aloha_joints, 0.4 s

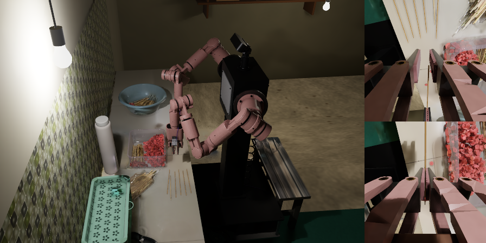R joints -28 106 60 -73 35 113 -15, 310 8 151, 4 18 -98, 98 -20 0, 1. L joints -126 -110 120 -112 -25 138 -149, 336 177 137, -3 -14 -99, 98 -18 -1, 15. Camera 444 1559 1282, -8 -82 -56, -99 10 0
[-2.204, -1.913, 2.099, -1.961, -0.429, 2.404, -2.605, 0.18, -0.490, 1.842, 1.052, -1.274, 0.603, 1.973, -0.258, 0.02]

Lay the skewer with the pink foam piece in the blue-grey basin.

[-2.101, -1.701, 2.014, -2.038, -0.417, 2.392, -2.495, 0.20, -0.630, 1.471, 1.187, -1.599, 0.839, 2.048, -0.417, 0.00]
